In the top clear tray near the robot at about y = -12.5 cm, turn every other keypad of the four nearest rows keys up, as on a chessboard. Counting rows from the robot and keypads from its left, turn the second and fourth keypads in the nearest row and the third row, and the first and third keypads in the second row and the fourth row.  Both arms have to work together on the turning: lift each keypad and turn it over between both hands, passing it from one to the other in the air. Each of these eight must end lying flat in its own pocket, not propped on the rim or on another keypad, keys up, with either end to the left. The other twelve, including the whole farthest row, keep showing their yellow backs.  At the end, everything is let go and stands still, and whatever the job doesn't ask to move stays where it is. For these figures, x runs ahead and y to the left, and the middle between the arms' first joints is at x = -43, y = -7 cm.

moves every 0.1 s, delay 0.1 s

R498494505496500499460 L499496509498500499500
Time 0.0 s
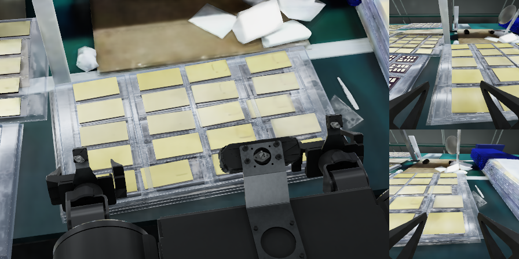C552 R562776462484538591598500518092e592772348 L445774442483536592598500518099e455772325

R497487509492500498460 L498488519497501498500
R492481519492499498460 L497485533495502497461
R489483524492498498465 L497488541492502495462
R490493521492498498480 L497494536492502496477
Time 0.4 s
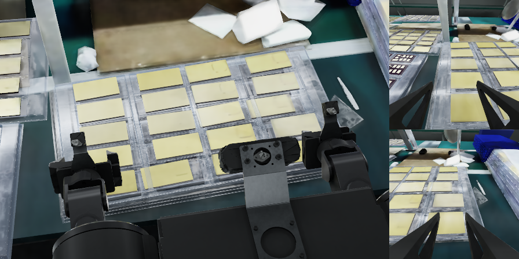C552 R560772467484551585598500518036e591772355 L443772451486546587598497518064e454772334

R492503519490499498494 L498497534491502495500
R492509519487499497500 L498501535489502494500
R491505520489498497500 L498500534491502496500
R491505520490498498500 L498496537492502496500
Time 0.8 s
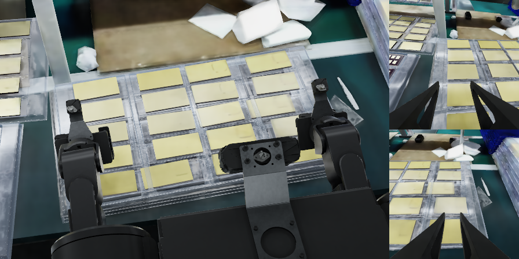C552 R557773474485564576598500520029e589771368 L443772464491559580598492517060e451769351

R492510519487499497500 L499500536489503494500
R493511518488499497500 L498501534490502495500
R492511517489499498500 L497499536490502496500
R493518513487499497500 L499504535488502494500
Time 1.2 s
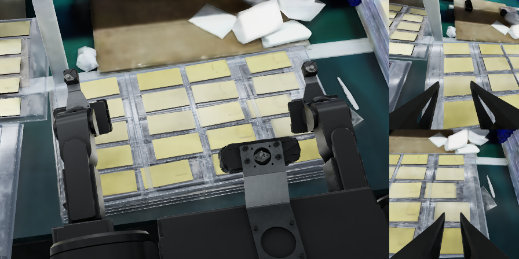C552 R556777481486577562598500521029e587768380 L442773478499573568598487516060e447762370

R493519511489498497500 L498503534490502495500
R495518507494499499500 L498505529492502496500
R497518503 L499511522493502497500
R498519500 L500513517494501497500
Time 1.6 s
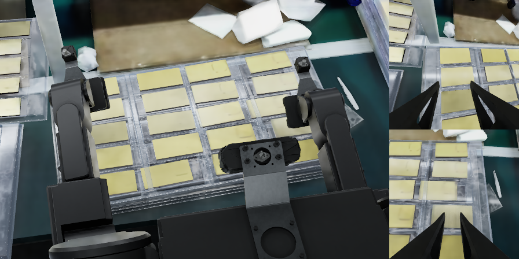C552 R555782483487581557598500522029e586767385 L441775488503579561597484516060e446755381

R498513499 L500507511496501498500
R497508498 L502505504
R497506498 L503506500
R497506498 L503507498
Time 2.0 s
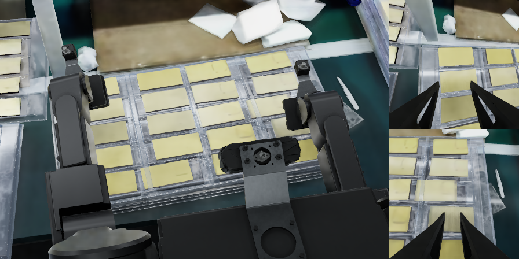C552 R555784484487581557598500522029e586767385 L440778491504581559597483516060e445753385

R497505498 L503506498
R498503498 L503509496
R498502499 L503509496
L503508497
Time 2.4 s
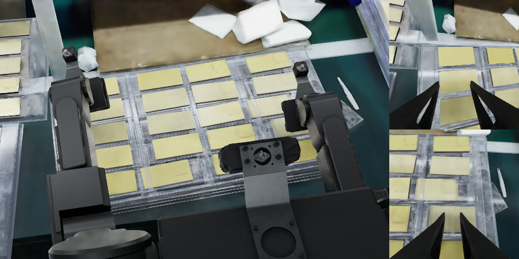C552 R554785483487582556598501522029e586767385 L441780490504581559597483516060e445753384

L503506498
L502505498
L503504499
L503503499
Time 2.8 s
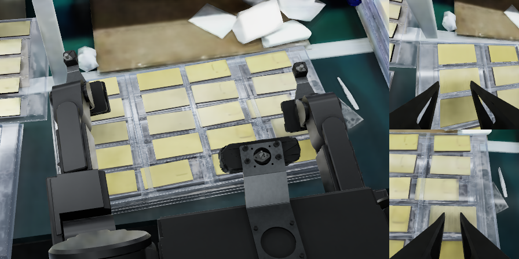C552 R554785483487582556598501522029e586767385 L441782489504581559597483516060e445754383

L502501500
L502501500
L502501500
L502500500
hold
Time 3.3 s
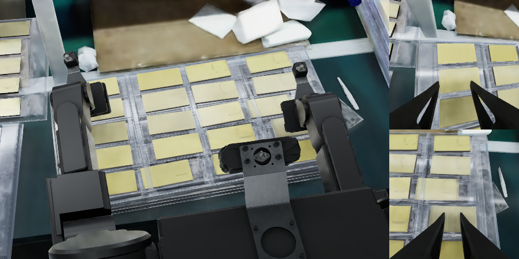C552 R554785483487582556598501522029e586767385 L441782489505581559597483515060e445754383

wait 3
R500502500 L504508499
R500505500 L508516499500501500500
R500507500 L508517497
R500508499 L507513496
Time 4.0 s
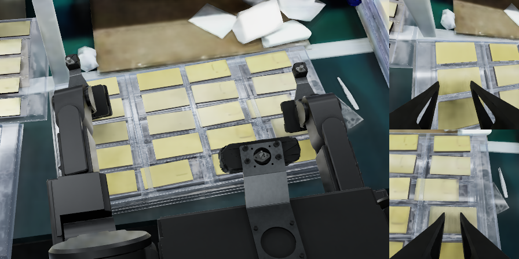C552 R554786484487582556598501522029e586767384 L442786488505581559597483515060e445755382

R501507499 L505506499
R500507499 L505508498
R501509496 L505510497
R501512494 L505512496
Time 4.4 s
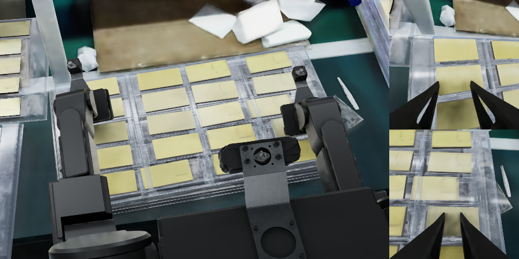C552 R554788484487581557598501522029e586767384 L442786489505580560597483514060e446755382

R501516490 L510512497
R502520487 L515512497
R502524484496500499500 L521512498
R503528482495500498500 L524512499498502499500
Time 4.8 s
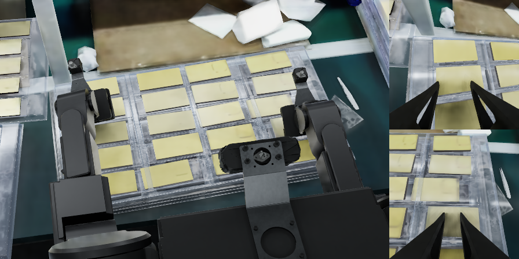C552 R554788484486578561598501522029e586768382 L443786490504579561597483516061e447755382

R503528482494499498500 L527513499498502499500
R503528483493499498500 L525513498497502499500
R503528483493500498500 L517501500497501499500
R503528483492500499500 L511489503497501499500
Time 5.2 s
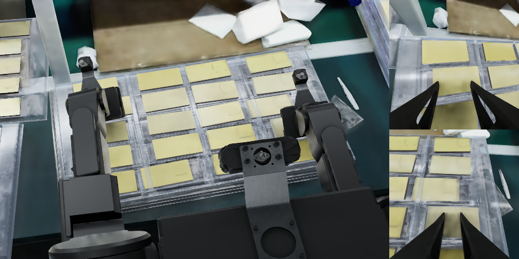C552 R554788484486577562598500522029e586768381 L448786490506579561597482514061e449755383

R503527483492500498500 L509481505
R503528483492500498500 L506473508
R503527483492500498500 L495477504
R503527483492500498500 L487479502503500501500
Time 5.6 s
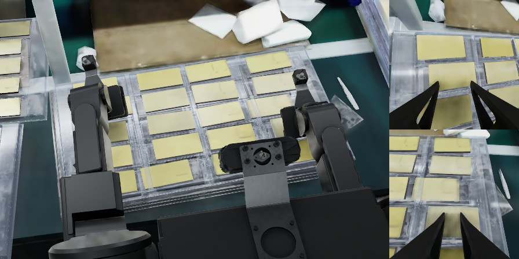C552 R554788484486577562598500522029e586768381 L450783489508582557597482514061e449755384

R503527484492500498500 L476490497
R503528484492500499500 L469499494
R503527484493499498500 L473505496
R503528484492500498500 L484511497
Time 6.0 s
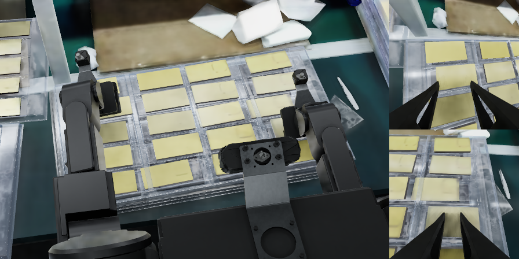C552 R554788484486577562598500522029e586768381 L444781489507581559598483513061e447755383

R503528484492500499500 L497513499
R503527484492500499500 L499513499
R504527484493500498500 L500510499
R504527484493500498500 L498507498
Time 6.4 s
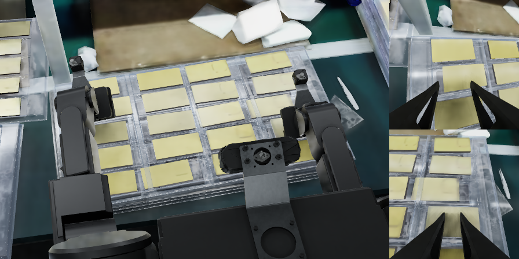C552 R554788484486577562598500522029e586768381 L443786489506581559598483513061e446755382

R503528484492500498500 L498507498
R503528484492500498500 L498507498
R503527484492500499500 L498506498
R503527484492500499500 L498506498
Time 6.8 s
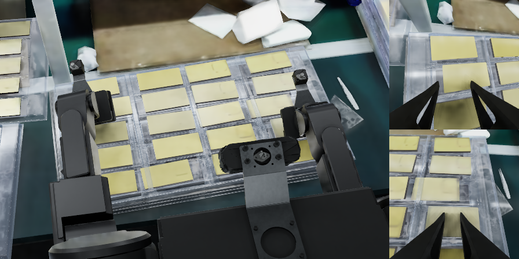C552 R554788484486577562598500522029e586768381 L443787489506580559598482513061e446755382

R503527484492500498500 L501508498
R504527484493500498500 L503511497
R503527484492500499500 L506510497
R503527484492500498500 L507510497
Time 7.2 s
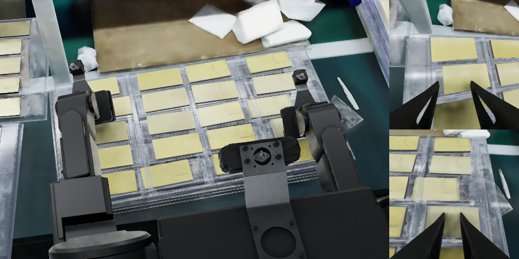C552 R554788484486577562598500522029e586768381 L443787489506580560598482513061e446755382

R504527484493500498500 L511510498
R503527484492500499500 L514509499
R503527484492500498500 L517508499
R504527484493500498500 L518508499
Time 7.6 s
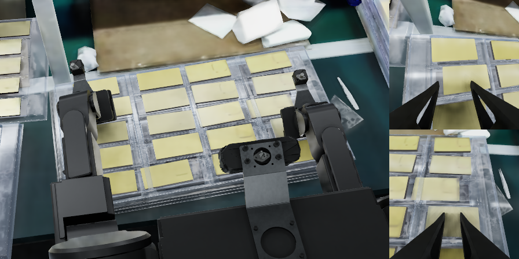C552 R554788484486577562598500522029e586768381 L444787489504579561597483516061e447755382

R503527484492500499500 L518508499
R503527484492500499500 L518507499
R504527484493500498500 L517507499
R504527484493500498500 L520506500
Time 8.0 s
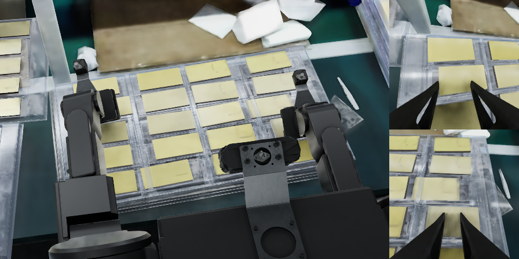C552 R554788483486577562598500522029e586768381 L445787490504579561597483516061e448756382

R503527484492500498500 L522506501498502499500
R503527484492500498500 L522506500498503499500
R503527484492500499500 L522506500498503499500
R503527484492500499500 L522506500499503499500
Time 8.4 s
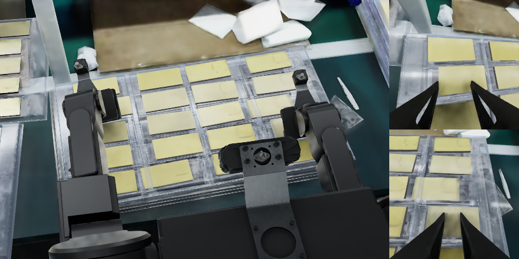C552 R554788483486577562598500522029e586768381 L445787490503580560597483517062e448756383

R503527485493500498500 L521506500499504498500
R504527485493500498500 L521506500499504498500
R503527484492500498500 L520506500498503499500
R503527484492500498500 L520506500498503499500
R503527485492500499500 L521506500499503498500
R503527485492500499500 L521506500499503498500
R504527485493500498500 L520506500498503499500
R504527485493500498500 L522504500498503499500
R503527484492500498500 L523501500499504498500
R503527485492500498500 L524497503499504498500
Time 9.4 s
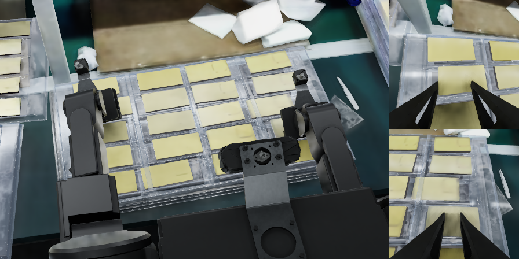C552 R554788483486577562598500522029e586768381 L445787490503580559597484517062e448755383

R503527485493500499500 L523493505499504499500
R503527485492500499500 L523487508500504499500
R504528485492500498500 L524481511501503499500
R504527485493500498500 L523479510501503499500
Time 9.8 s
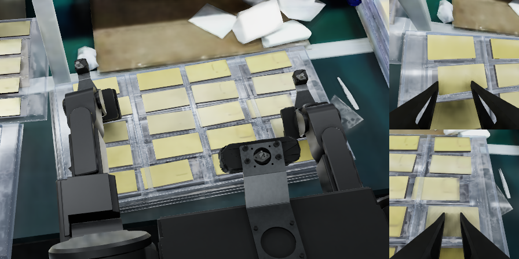C552 R554788483486577562598500522029e586768381 L445787489503583556597484518062e448755383

R503527485492500498500 L523473513503504499500
R503527485492500498500 L522472513504504499500
R503527485493500499500 L521474511504504499500
R503527485493500499500 L521483509503504499500
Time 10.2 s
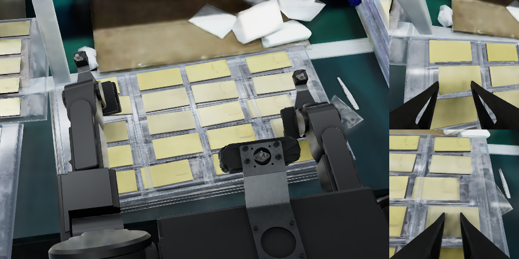C552 R554788483486577562598500522029e586768381 L446782490503582556597484518062e448754385

R503527485492500498500 L520489508502504499500
R503528485492500498500 L520491507502503498500
R503527485492500499500 L520491507502503498500
R503527485492500499500 L520491507502503499500
R504527485493500498500 L520491507502503498500
R504527485493500498500 L520491507502503498500
R503527485492500498500 L520491507502503499500
R503527485492500498500 L521489506502502499500
R503527485492500499500 L521487505502501498500
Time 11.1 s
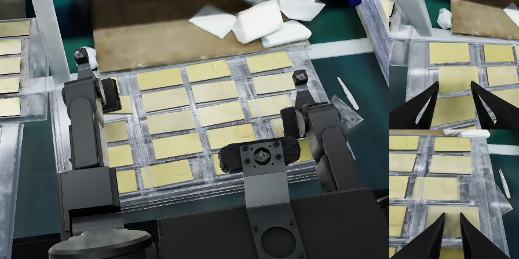C552 R554788483486577562598500522029e586768381 L446780490503582557597484519062e449754385

R503527485492500499500 L521489503502500499500
R504527485493500498500 L521493500502498499500
R504527485493500498500 L521495498502496499500
R503528485492500498500 L520501494501495499500
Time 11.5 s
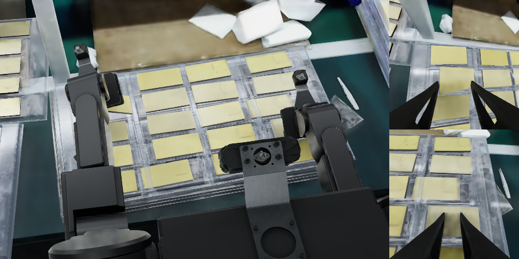C552 R554788483486577562598500522029e586768381 L447776490499581559596484524062e451755385

R503528485492500498500 L518505492500494498500
R503527485492500499500 L518507492500493498500
R503527485492500499500 L518508492500492498500
R503527485493500498500 L519509491500491497500e514507495
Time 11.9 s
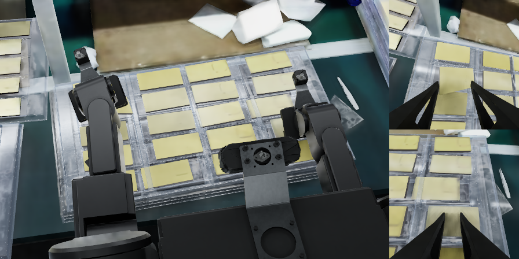C552 R554788483486577562598500522029e586768381 L447778486488580559590484540062e456758383

R504527485493500498500 L519509492500491497500e513505496
R503527485492500499500 L520509494500493499500
R503528485492500498500 L519510495500494499500
R504528485493500498500 L519509496500496498500
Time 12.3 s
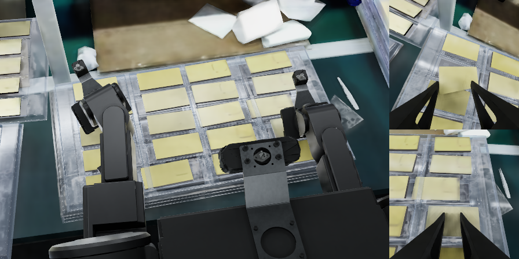C552 R554788483486577562598500522029e586768381 L447781483480580557584484552062e459760381

R503527485492500499500 L512508496
R503527485492500498500 L507507496e495502495
R503520490493500498500 L501504496e490501495
R502512494492500499500 L493499495
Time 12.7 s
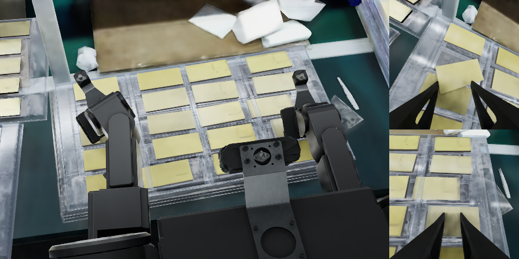C552 R554788483486578561598500522029e586768382 L449786480482581555583482553062e459761379

R501504498493500499500 L489495495
R501497504496500499500 L487493495
R500489507 L487485497
R500481510 L490477499
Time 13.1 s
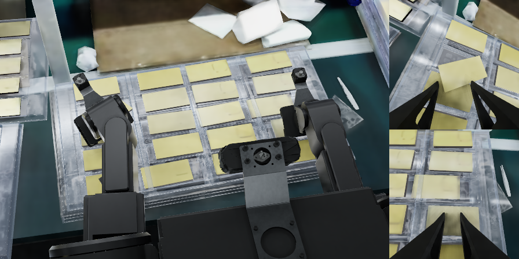C552 R554788483487582555598500522029e586767384 L448785479483582555584482552062e457761377

R500473509500500501500 L493477502501506502500
R499466507500499503500 L494481503501513503500e474493500
R499465503498498509506 L490486503500515504513e468492498
R500463503495497514506 L488486505500517506513
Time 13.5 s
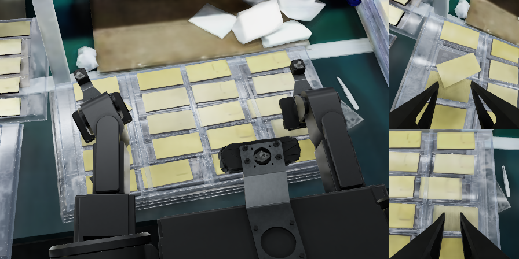C552 R550781481477586546596511527032e585765388 L448782478494583555593484534070e450759377

R503466502494498514500 L494487508500518503507
R500468500495498514500 L494489508500517503500
R496473495494498515500e511494509 L492492508499517504500
R496476494493498515500e519492509 L491496506498517504500
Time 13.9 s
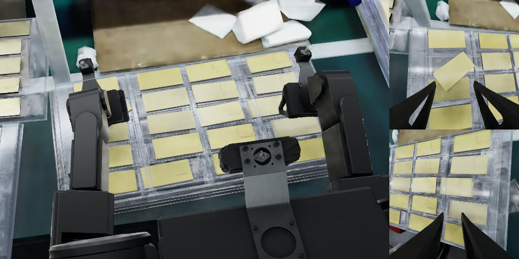C552 R545773478454583532588538527034e587763391 L450779480508584554599487506073e440755378

R499479493494496512500 L491496507498516504500
R496479492494497513500 L491496507498516504500
R493482490493496512500e531486509 L492497507497517504500
R491483490494495511500e526487508 L491498507497517504500
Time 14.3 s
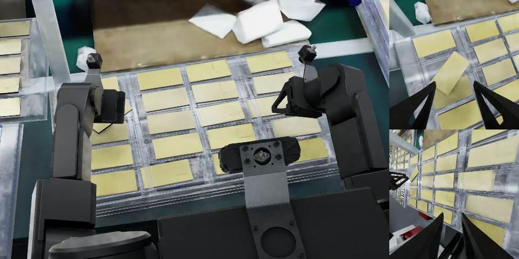C552 R541768472435574517575561525034e594761393 L451779482520586548597490478073e433749382

R492484491494495511500 L490498508497516503500
R489484490494495513500 L490498507497516503500
R488486491493496514500 L490499507498516503500
R487489491492496514500e507496503 L490499507498516503500
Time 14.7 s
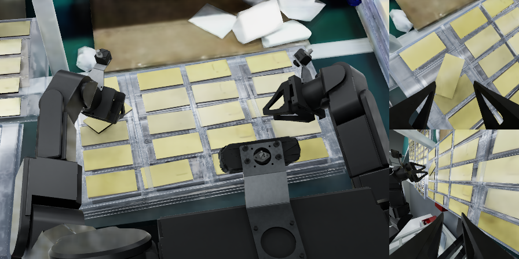C552 R534762466419559504558579522034e598759394 L452779484529587539587492452073e429739389

R487494491491496513500e506496503 L490500506497516503500
R489498492491496512500 L490500507496516503500
R488498494490496513500 L490501506496515503500
R484499495490496514500e497499504 L491504506497514504500
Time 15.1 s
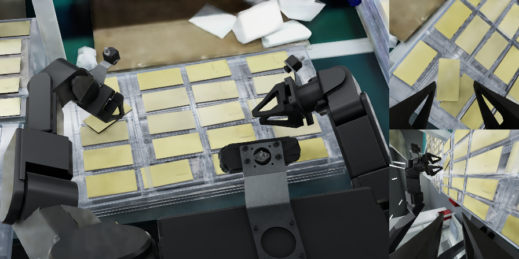C552 R528762462411544491543589514034e598759394 L451779486536589529573492433073e428730396

R481499498491497514500e498498505 L493510501497507503500
R486505498492497509500 L498513497497501501500
R490502501494498507500 L503511497
R490497502498499505500e504494508 L503511496
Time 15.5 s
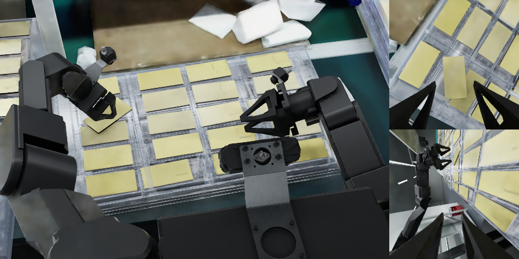C552 R520763460405525483525597503034e597759395 L449782486536590526569493428073e427722401

R491495503e511491510 L503508498
R496500501502499497500 L503505499
R500498503 L503504500
R497497503e512490509 L503504500
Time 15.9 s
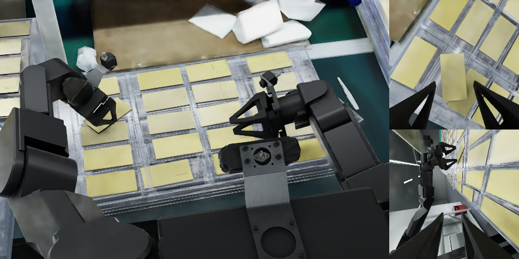C552 R516763459404523483523597503034e598757397 L449784486536590526569493428073e428723401

R496497502e514488511 L503504499
R503501502502499496500 L503504499
R505497505 L504505499
R504496504e509492507 L503504499
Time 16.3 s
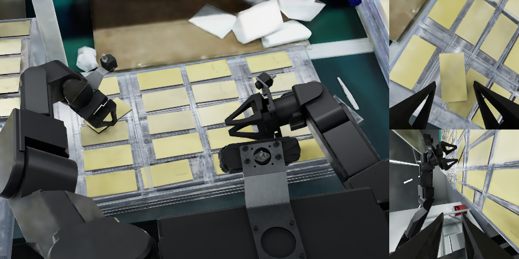C552 R515764458405525482524597503034e600756398 L449785485536590525569493428073e428723401

R504495505e509492507 L503502500
R506497505 L503501501
R505496505 L503500501
R504496504 L503500501
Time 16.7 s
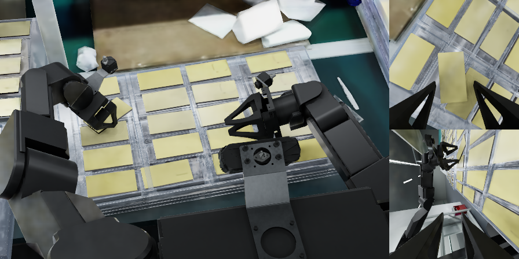C552 R515763459405525482525597504034e601754399 L449785485536590525569493428073e428724401

R503498503 L503499502
R502498502 L503499501
R501498501 L502499501
L501498501
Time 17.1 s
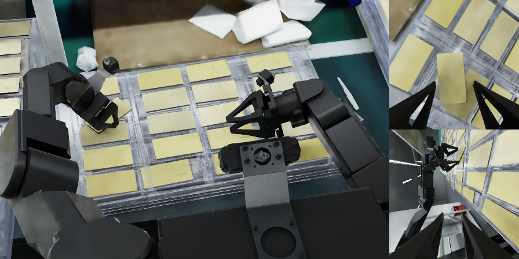C552 R516763460405526483525597504034e602754400 L450786485535590525569493428073e428724401

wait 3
L499501501500498500500
L498502502500496500500
L499502501500495500500
L500502501501496500500
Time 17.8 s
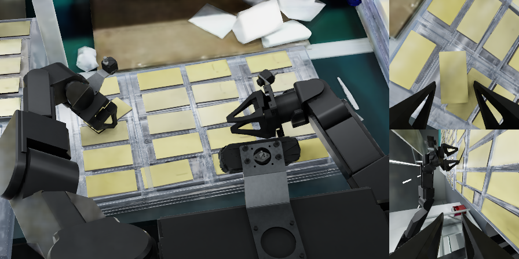C552 R516763460405526483525597504034e602754400 L448787485532591525573493432073e428725400

L501501501
L499501501
L498501501
L498503500
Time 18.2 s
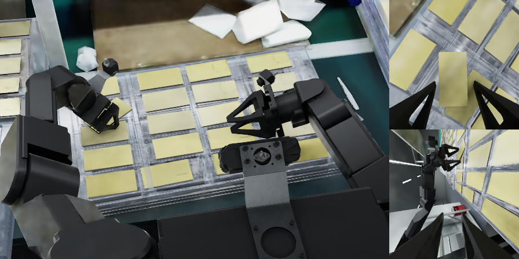C552 R516763460405526483525597504034e602754400 L449788485533590527573494432073e428726399

L498504500
L498505500
L498503500
L500500500500500500500
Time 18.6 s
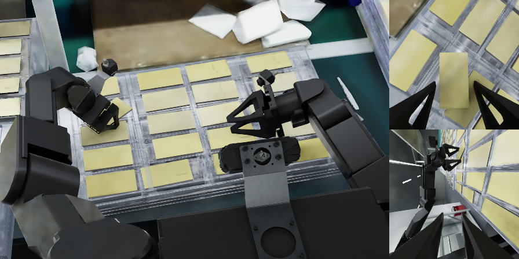C552 R516763460405526483525597504034e602754400 L449788486534590528573494432073e428726399

hold
hold
hold
L499500500500500500473
L499500500500500500473
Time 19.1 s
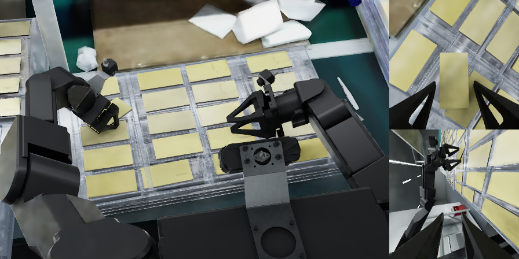C552 R516763460405526483525597504034e602754400 L449788486534590528573494432057e428726400

L499500500500500500486
L499500501500500500494
L499500500500500500494
L498502499499500501494
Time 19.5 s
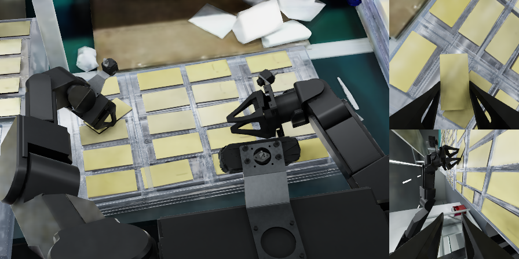C552 R516763460405526483525597504034e602754400 L449788486535589529573494432053e428726400

L498496501500500501504
L497491502
L498484505
L497477509
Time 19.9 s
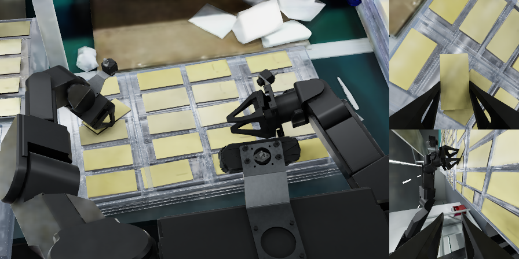C552 R516763460405526483525597504034e602754400 L448787485532591526573494432053e428727399

L510474502
L522472494503499498500
L521482494505502497500
L521496487504507496500
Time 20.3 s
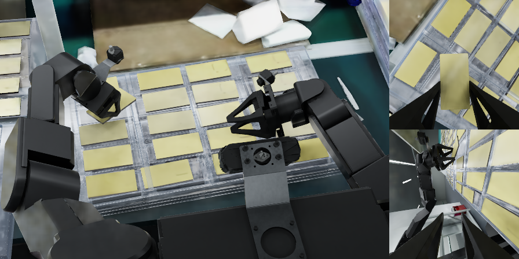C552 R516763460405526483525597504034e602754400 L456780483534591526572493431053e429731396

L524493485505509495500
L523489489506509495500
L524493485505510495500
L526492484505512494500
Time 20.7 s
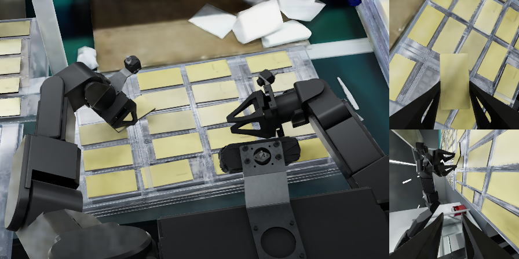C552 R516763460405526483525597504034e602754400 L465779478542587525563492423053e429737392

L523493485505510495500
L522494485505509496500
L527493483506512495500
L523494485504511495500
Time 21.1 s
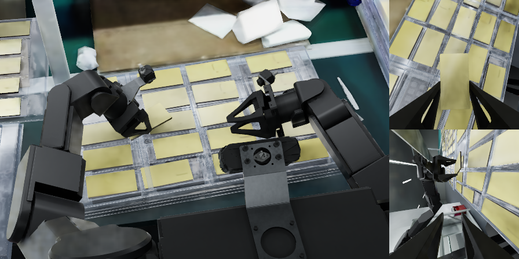C552 R516763460405526483525597504034e602754400 L475777471552582523548494412053e430740389

L524493485504510495500
L530491482505512494500
L530493483504512494500
L527492485504511496500
